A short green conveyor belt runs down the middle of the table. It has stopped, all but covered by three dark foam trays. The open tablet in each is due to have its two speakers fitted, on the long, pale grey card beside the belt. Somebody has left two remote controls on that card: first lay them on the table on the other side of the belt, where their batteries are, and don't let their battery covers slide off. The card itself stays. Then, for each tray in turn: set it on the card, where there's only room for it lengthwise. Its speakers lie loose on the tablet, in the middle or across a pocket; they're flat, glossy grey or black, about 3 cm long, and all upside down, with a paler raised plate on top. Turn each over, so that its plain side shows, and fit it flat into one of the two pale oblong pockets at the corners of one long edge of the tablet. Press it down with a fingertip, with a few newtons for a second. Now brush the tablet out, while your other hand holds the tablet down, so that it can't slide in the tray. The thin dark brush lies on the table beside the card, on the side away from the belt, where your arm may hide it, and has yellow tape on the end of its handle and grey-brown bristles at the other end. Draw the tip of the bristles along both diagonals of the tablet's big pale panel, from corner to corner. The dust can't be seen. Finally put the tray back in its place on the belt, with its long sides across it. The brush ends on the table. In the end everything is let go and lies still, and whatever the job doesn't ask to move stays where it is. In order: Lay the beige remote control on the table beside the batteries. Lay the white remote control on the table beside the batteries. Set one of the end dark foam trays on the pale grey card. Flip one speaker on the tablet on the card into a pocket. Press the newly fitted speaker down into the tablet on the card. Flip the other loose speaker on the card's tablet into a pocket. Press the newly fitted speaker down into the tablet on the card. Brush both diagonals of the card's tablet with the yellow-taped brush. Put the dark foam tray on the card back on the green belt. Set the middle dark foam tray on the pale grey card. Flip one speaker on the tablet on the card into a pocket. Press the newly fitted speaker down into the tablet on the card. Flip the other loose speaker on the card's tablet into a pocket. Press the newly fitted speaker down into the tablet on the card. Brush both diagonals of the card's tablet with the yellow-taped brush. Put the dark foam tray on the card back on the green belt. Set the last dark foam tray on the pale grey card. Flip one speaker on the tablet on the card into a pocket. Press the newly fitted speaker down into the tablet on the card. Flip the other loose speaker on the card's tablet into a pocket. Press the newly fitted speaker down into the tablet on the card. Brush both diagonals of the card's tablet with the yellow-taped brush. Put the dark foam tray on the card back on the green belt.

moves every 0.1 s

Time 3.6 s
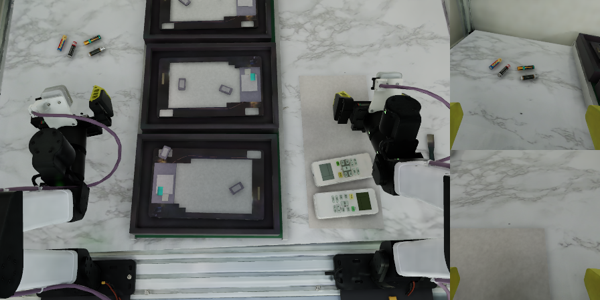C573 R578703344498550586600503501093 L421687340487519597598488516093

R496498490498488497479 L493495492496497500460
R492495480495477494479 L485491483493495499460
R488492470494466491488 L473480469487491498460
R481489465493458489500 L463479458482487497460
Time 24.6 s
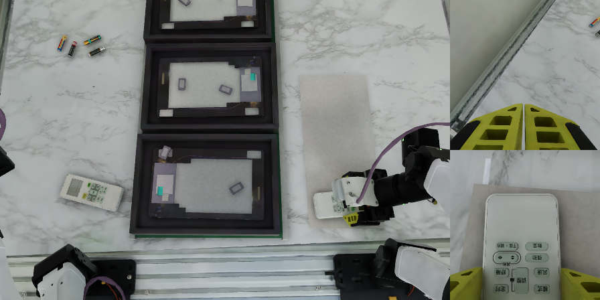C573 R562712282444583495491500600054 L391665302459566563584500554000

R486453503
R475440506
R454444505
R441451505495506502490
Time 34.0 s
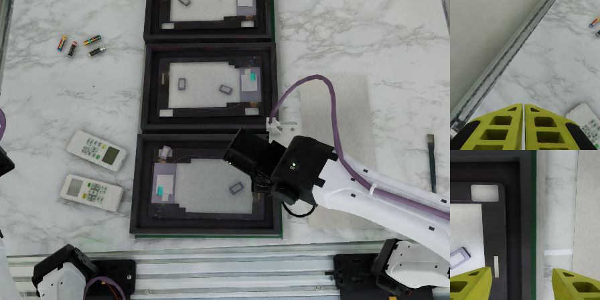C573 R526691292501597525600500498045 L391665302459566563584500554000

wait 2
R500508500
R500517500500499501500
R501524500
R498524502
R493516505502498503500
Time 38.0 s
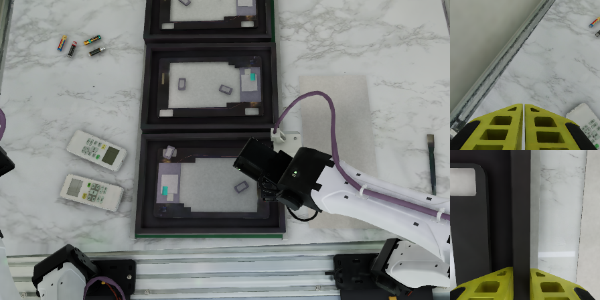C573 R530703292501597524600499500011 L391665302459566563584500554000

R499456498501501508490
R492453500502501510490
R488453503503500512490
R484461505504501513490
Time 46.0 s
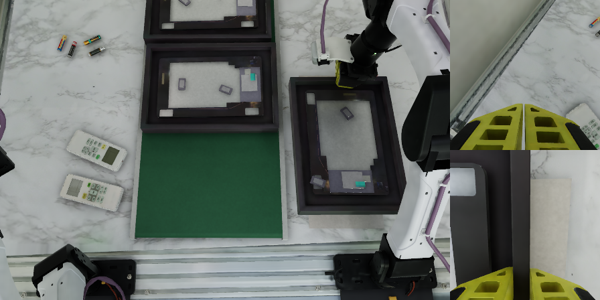C573 R564702348475596490500510599011 L391665302459566563584500554000

R500514515509500500490
R499508516509500500490
R500506516509500500490
R500503516509500500490
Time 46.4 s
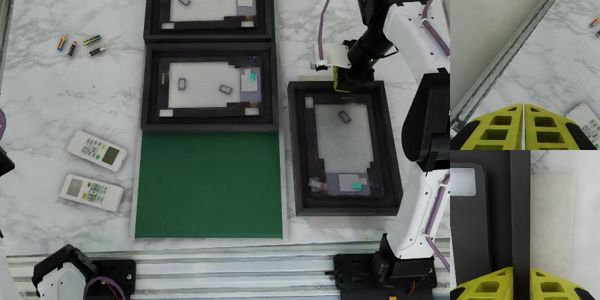C573 R564707349475596492500508600011 L391665302459566563584500554000

R500504514508500500490
R500501513508500500490
R499501513508500500490
R500502512508500500490
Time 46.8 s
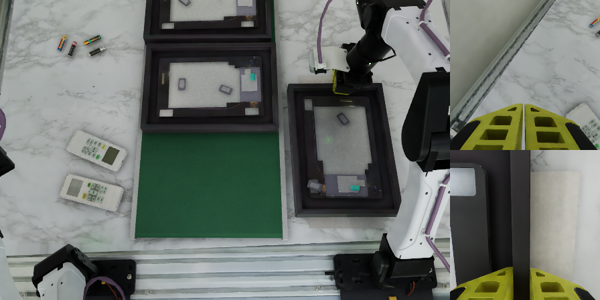C573 R564709348475596492500508600011 L391665302459566563584500554000

R500500513508500500490
R500497513508500500490
R500495513508500500490
R500495513508500500490
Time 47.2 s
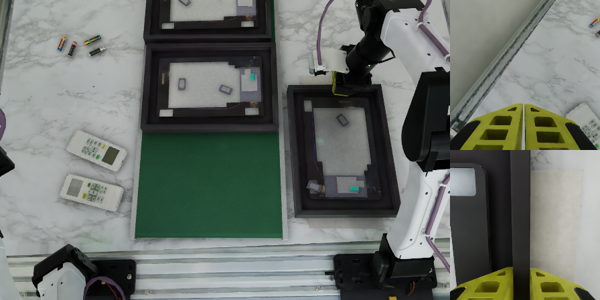C573 R564710348475596493500508600011 L391665302459566563584500554000

R500495513508500500490
R500494513508500500490
R499494513507500500490
R500495513507500500490
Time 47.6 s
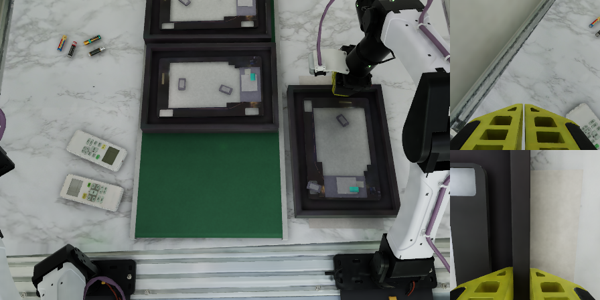C573 R564710348475596494500506600011 L391665302459566563584500554000

R500495513506500500490
R500495511506500500490
R500495507504500500490
R500495503
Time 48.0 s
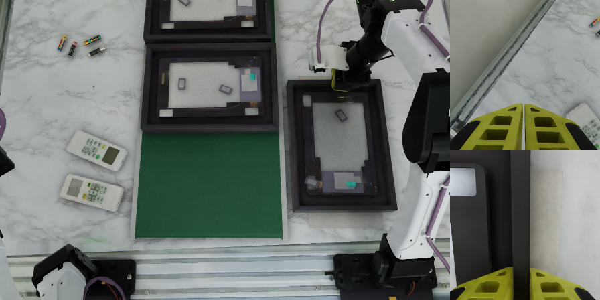C573 R564710352474597499500501600011 L391665302459566563584500554000

R500496499
R500496499
R500497499
R500497499
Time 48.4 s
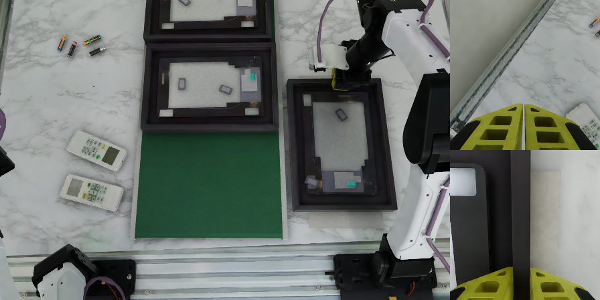C573 R564709352474597500500500600011 L391665302459566563584500554000

R500499498
R500500498
R500500498
R500500498
R500500498
R500500498
R500500498
R500500498
R501500498
R500500498
R500503498 L516500500501502494520
R500506498 L532500500503504488520
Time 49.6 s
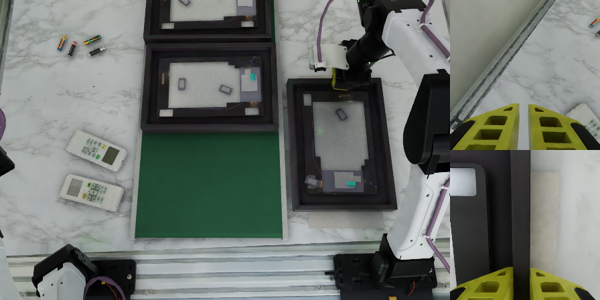C573 R564709352474597500500500600011 L392666303460566563584499554012

R501506498499500500514 L559500500504508476514
R501506498499500500512 L580498500506512466500
R500505499499500500510 L593495499507513460500
R500507501 L597495497506513456500
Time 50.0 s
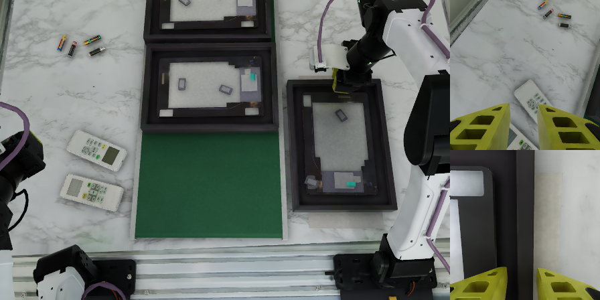C573 R564709351474597499500501600022 L415665305488568572587473540020

R500500501 L598497496505512455500
R500492502 L596498495504511454500
R500483502 L594501495502510453500
R499475504 L591500499502509453500
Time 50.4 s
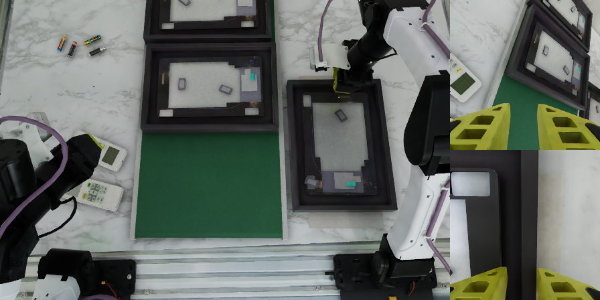C573 R564706351474597498500502600022 L446665303529561574575437522020

R497465496501502499510 L590493504504508453500
R494459486501503498510 L589486507506507453500
R488467463500508495506 L587479510508506453500
R480480445499512492500 L586475513509505452500
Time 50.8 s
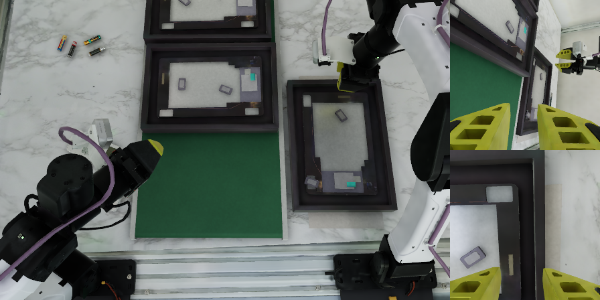C573 R562694343475597500504501600031 L476669301562542566547412512020

R476497430497515489500 L585478518509504454500
R476504436498518487500 L583477520510504454500
R479506445501520486500 L572480526511501460500
R481505448503522486500 L564485528512501465500
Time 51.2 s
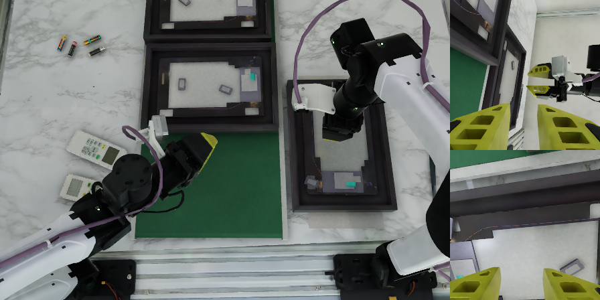C573 R553693315486599494516508598031 L500677307574527562524404513020

R481505448504522487500 L548486524512500472500
R481504447504523487500 L533482519512499478500
R485512461504521489500 L519464512512499480500
R490521472503519490500 L511454507512499483500
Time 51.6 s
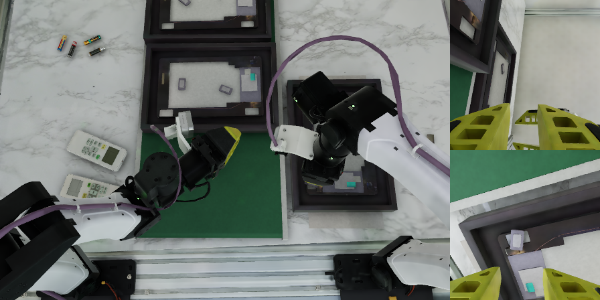C573 R546693294494600495529506595031 L509681313577514563511401509020

R497528490503515492500 L507464503509499487500
R498529504505511495500 L504478501505499492500
R496520514507507498500 L504485500503500495500
R495513517507504499500 L504490500502500496500
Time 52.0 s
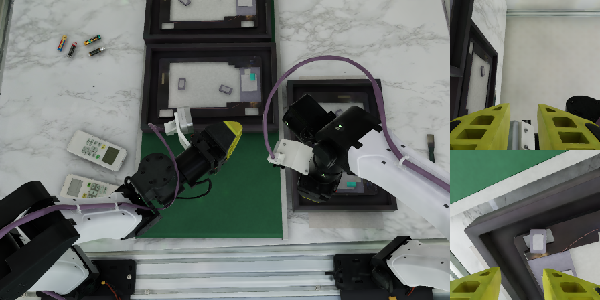C573 R546699290499600494539506592031 L510675313577506564505400504020

R495508516507502499500 L504492500501500497500
R496508514506501499500 L502495500
R497508513505501498500
R497507512505500498500
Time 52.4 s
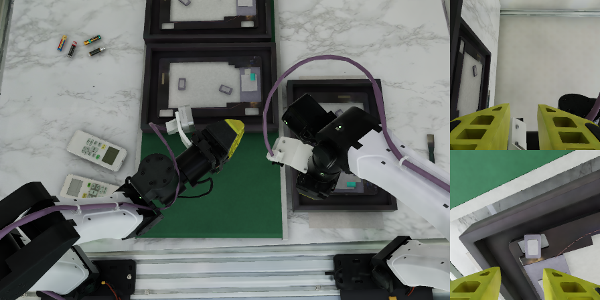C573 R546700291498600497540504591031 L511673313577503564502400502020

R498506510504500498500 L500502500
R498506507 L500502500
R500505504 L500502500
R500503501 L500502500
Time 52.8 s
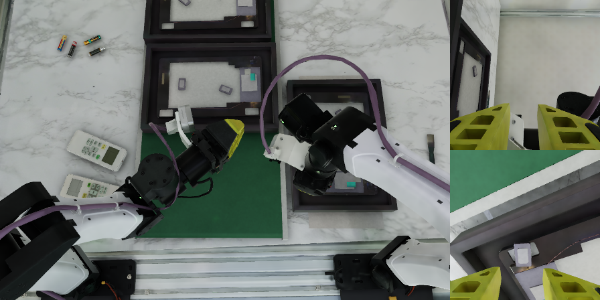C573 R545701294500600500541501591031 L511673313577503564502400503020

L500502500
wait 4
L501502500
hold
R501506499499497500500
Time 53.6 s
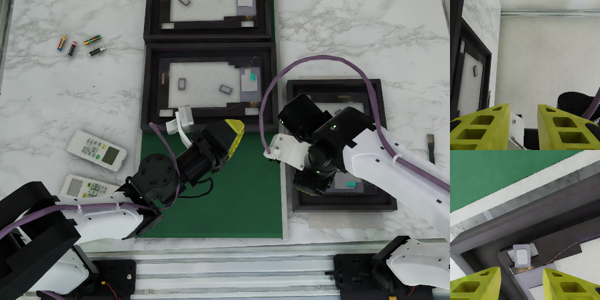C573 R545701294500600500541500591031 L511674313577503564502400503020

R501511500499495500500
R500514501499494500500
R498510503500494501500
R497507505501495502500
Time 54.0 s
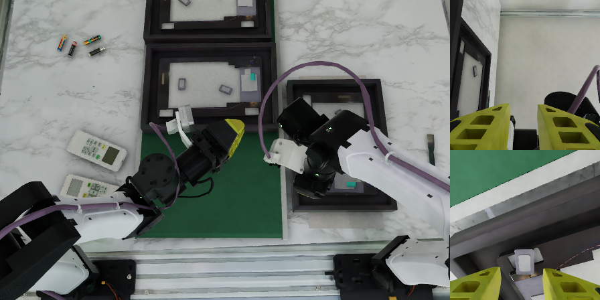C573 R546705293502600498538502592031 L511673313577503564502400503020

R498507504502496502500
R498508503501496502500
R499506503501496502500
R498506503501497502500
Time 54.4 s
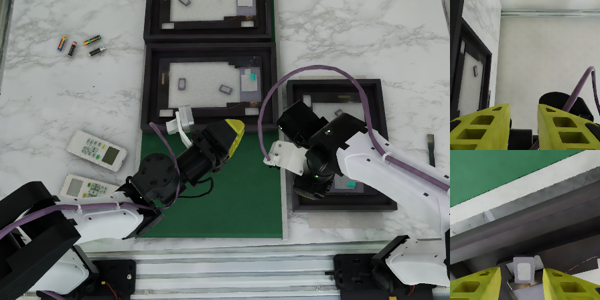C573 R546708293501600498537501593031 L511674313577503564502400503020

R499506502501497502500
R499505502501497502500
R499503502501497501500
R498500504501498502500
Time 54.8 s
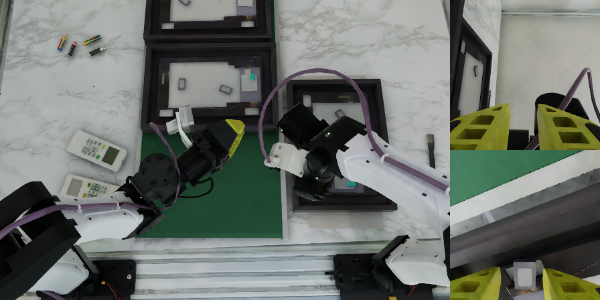C573 R546709293501600498537501593031 L511674313577504564502400503020

R498500503
R499500503
R499500502
R499500502
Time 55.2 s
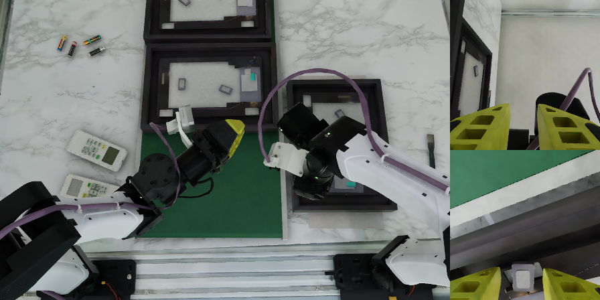C573 R546709293500600499536501593031 L511674313577504564502400503020

hold
hold
hold
hold
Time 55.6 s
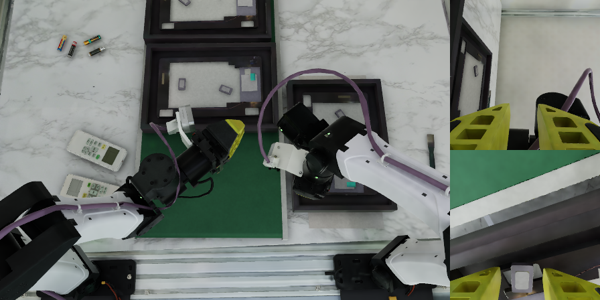C573 R546709293500600500534500594031 L511674313577504564502400503020

R500500500500500500478
R500499500500500500478
R500500500500500500487
R500500500500500500495
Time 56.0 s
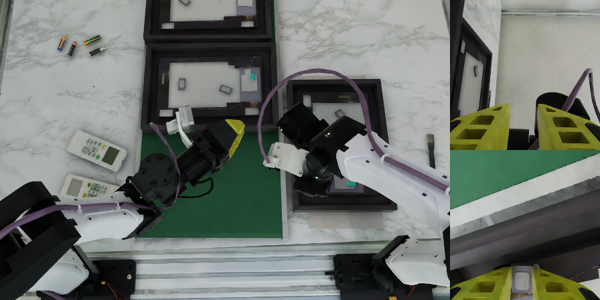C573 R546709293500600500534500594015 L511674313577504564502400503020

R500500500500500500495
R500499500500500500495
R500500500500500500504
hold
R500489500 L506501505
R500478500 L512503510
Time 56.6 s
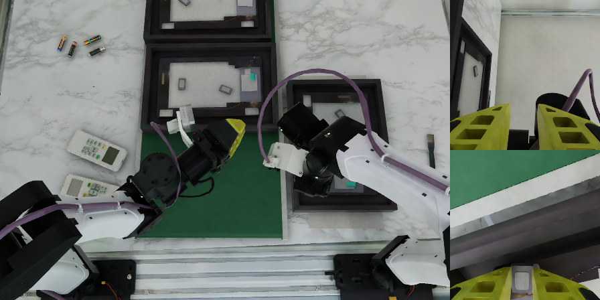C573 R546709293500600499534501594015 L512674314577504564502400503020

R500459501500502500500 L518505515
R500443502500503500500 L520506516
R500443508500515500500 L520503516
R501452511499528499500 L520502516
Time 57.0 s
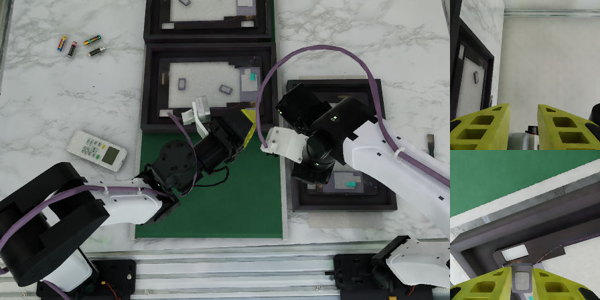C573 R543695298498600502539499592015 L519677320577505564503400504020

R503467513497539498500 L517501514
R502479515495545498500 L515502512
R501486517495547497500 L508501507
R499487519496549498500 L503500504
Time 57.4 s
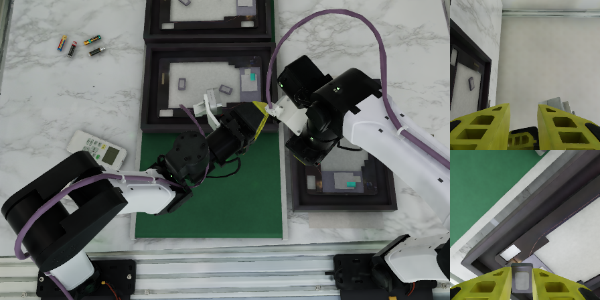C573 R542689305499600501571500570015 L523677324577504563503400503020

R496485520497549499500
R496485521498550499500
R496485521497550499500
R497486521497551499500
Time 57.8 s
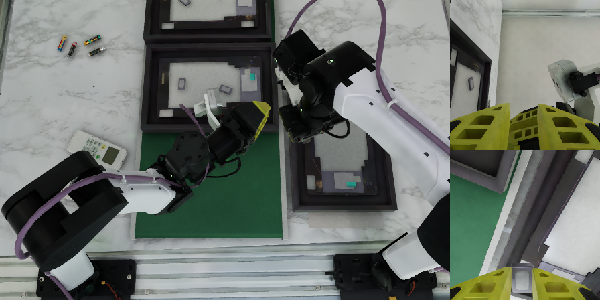C573 R539686314498600501595501532015 L523677324577504563503400503020

R497486521497551499500
R497486520497551499500
R496486520497551499500
R497486519496551499500
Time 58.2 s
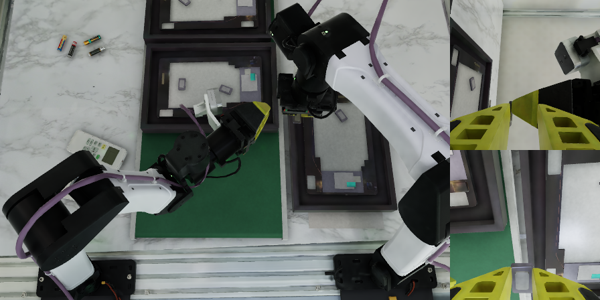C573 R537682323497600502599503487015 L523678324577505563503400504020

R497487519496551499500
R498487518496551498500
R494488514496550498500 L500498500
R491488510495549498500
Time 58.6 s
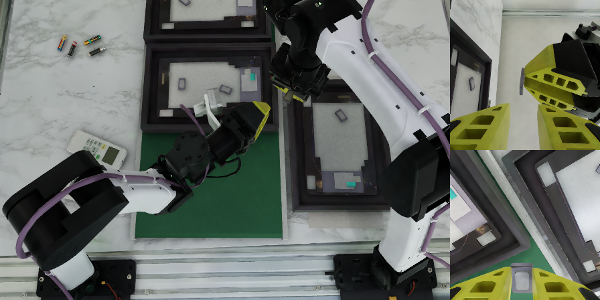C573 R533679332497600503583504444015 L523677324577504563503400503020

R490492498495537498500
R488495487495526498500
R493497482495516497500
R494497485496509497500
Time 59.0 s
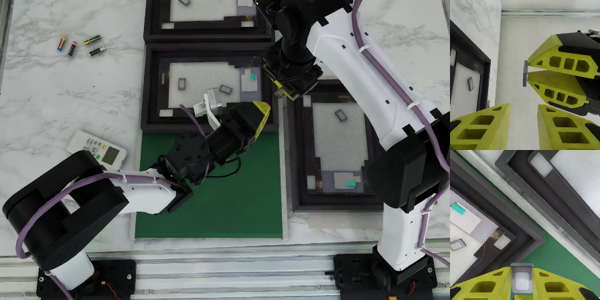C573 R530678332497600502567503426015 L523677324577504563502400503020

R498497489497506498500
R500497492497504498500
R500497493498503498500
R500497493498503498500
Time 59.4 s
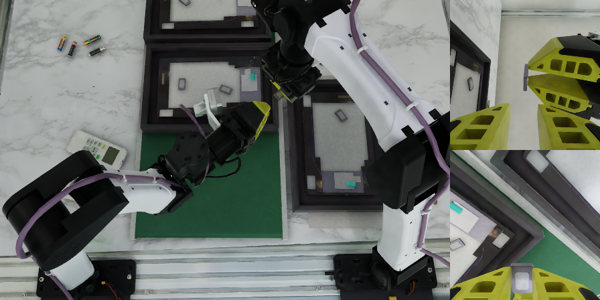C573 R530678331498600501565502424015 L523677324577504563502400503020

R500498494498502498500
R500498496
R500500498
hold
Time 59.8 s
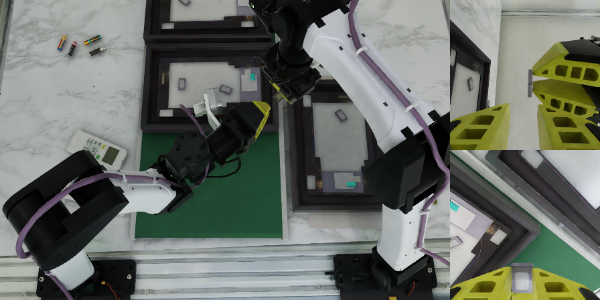C573 R530677330499600499564500423015 L523677324577504564502400503020

hold
hold
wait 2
R497500498
R494501495
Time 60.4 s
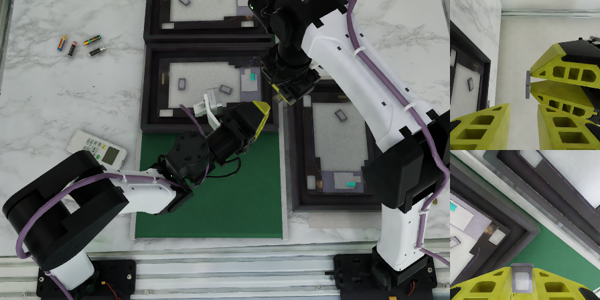C573 R529677330499600499564500423015 L523677324577504564502400503020

R494501495
R494501495
R496502495
R495502495
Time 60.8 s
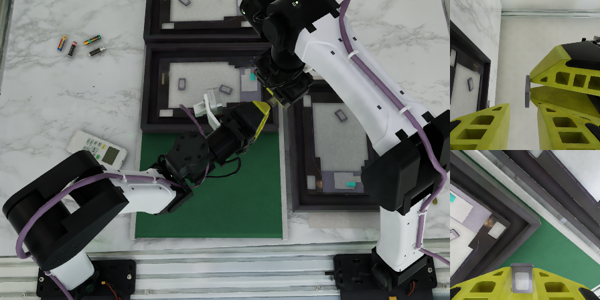C573 R527677328499600499565500424015 L523677324577504564502400503020

R497502496
R497502495
R497502495
R497503495
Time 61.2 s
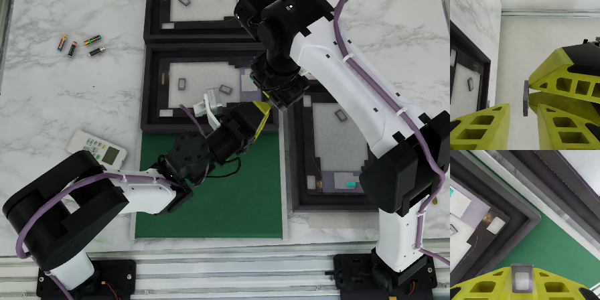C573 R525677326499600498565499424015 L523677324577504564502400503020

R498502497
hold
hold
hold
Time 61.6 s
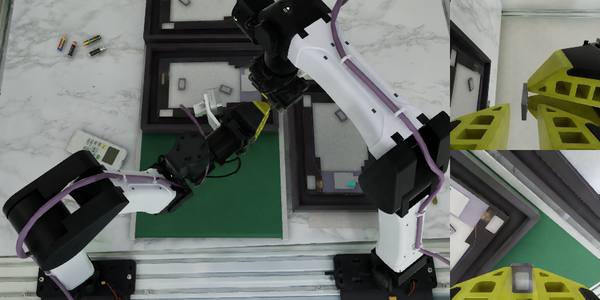C573 R525678326500600498564498423015 L523677324577504564502400503020

L500500500500500500480
L500500500500500500480
R499498501 L500498500501500500494
R499497501 L500496500
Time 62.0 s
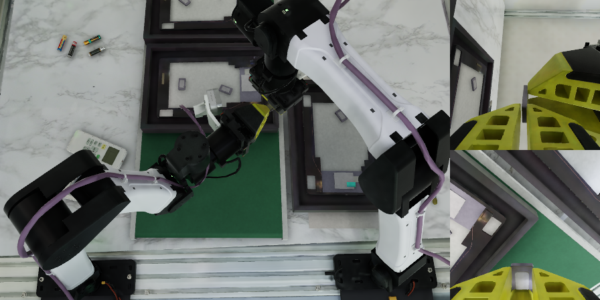C573 R525679326501600497564497423015 L523678324577505564503400504003

R499496501 L500495500
R499496501 L500495500
R499496501 L500495500
R499496501 L500496500
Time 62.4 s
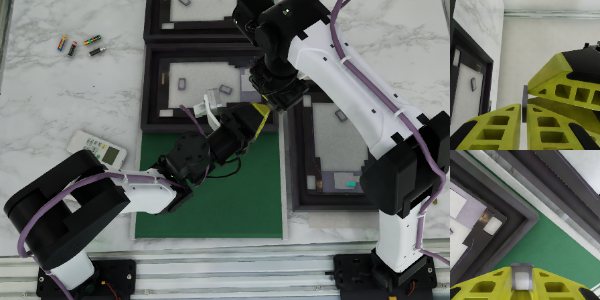C573 R525679326500600498564498423015 L523678324577505564503400504003

R499497500 L500496500
R499498500 L500497499
R499499500501500501521 L500498499
R499499500500500501521
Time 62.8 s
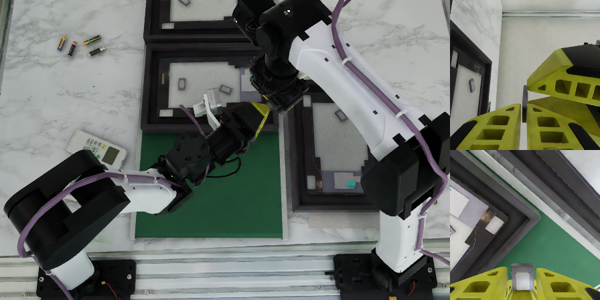C573 R525678326500600499564499423028 L523678324577504564503400502003

R500499500500500500514
hold
hold
hold
L500500500510500509498
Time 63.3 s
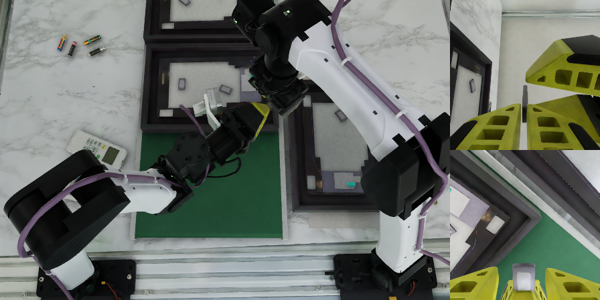C573 R525678326500600499564500423035 L523678324577504564504400501003

L500500500522500518498
L500500500533500528498
R501499500 L500500500540500533498
R502499500 L500499500547500539498
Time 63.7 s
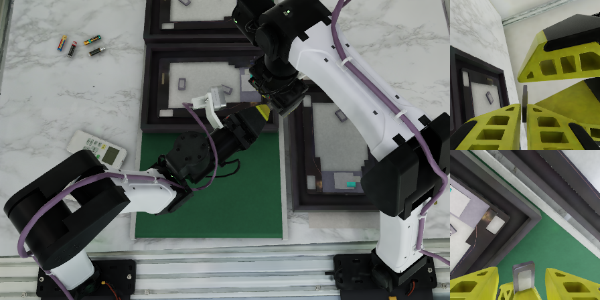C573 R525678326500600499564500423035 L523678324576504564528408473003

R502500500 L500499500552500543498
R502500500 L500499500559500548498
R502500500 L500499500563500552498
R502500500 L500499500567500555498
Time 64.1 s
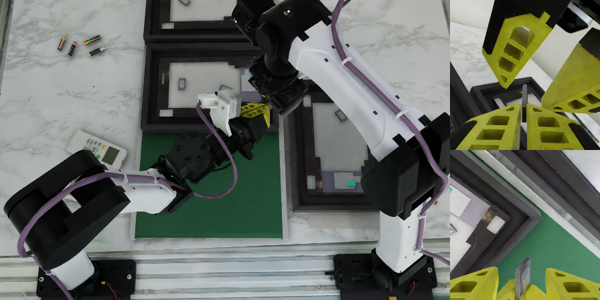C573 R525678326499600499564500423035 L523678325576504565560456433003

R502500500 L500499500569500557498
R502500500 L500499499569500557498
L500499499569500557498
L500499499566500554498
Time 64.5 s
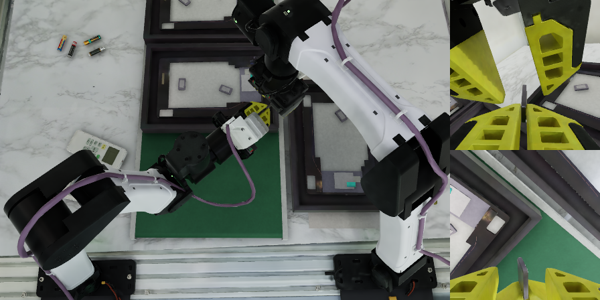C573 R525678326500600499564500423035 L522677325576503565559539430003

L500499499563500552498
L500499499558500548498
L500499499553500544498
L501499499549500540498
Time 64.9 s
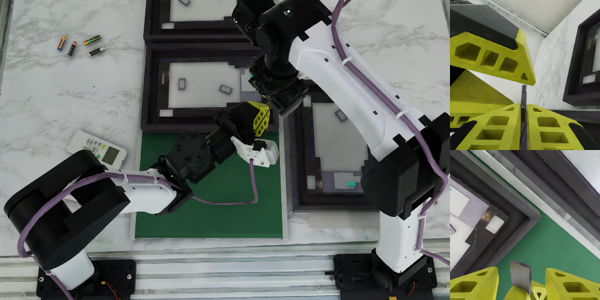C573 R525678326500600499564500423035 L522676325576502565526591467003

L501499499545500537498
L501499499532500526498
L500500499519500516498
L500500499509500508498
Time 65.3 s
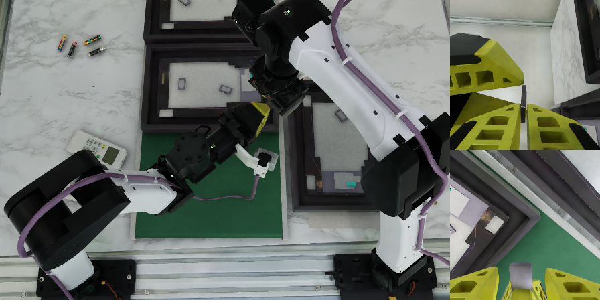C573 R525678326500600499564499423035 L523676325576502565501600496003

L500500499504500504498
hold
hold
hold
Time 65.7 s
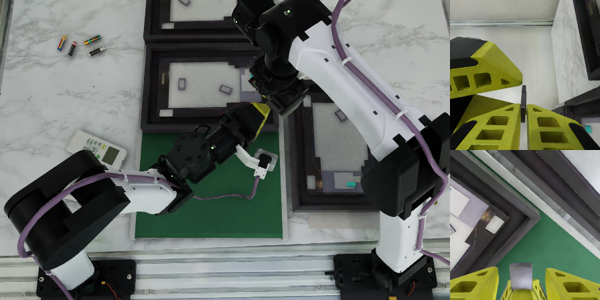C573 R525678326500600499564499423035 L523676324576502565498600500003

hold
R500500500500500500474
R500500500500500500474
R500500500500500500486 L500502500
